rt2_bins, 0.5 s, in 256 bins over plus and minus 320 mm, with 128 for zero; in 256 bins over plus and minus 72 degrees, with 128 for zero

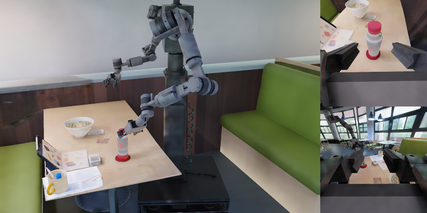R 491 -131 341, 9 99 -10, 100 -9 0, 44. L 348 345 187, 35 -68 -64, -89 -46 0, 73. Base. Camera 226 1920 934, -4 -94 -34, -100 4 0

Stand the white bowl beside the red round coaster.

0 127 130 123 124 127 130 99 127 130 128 128 128 128 0 128 128 128
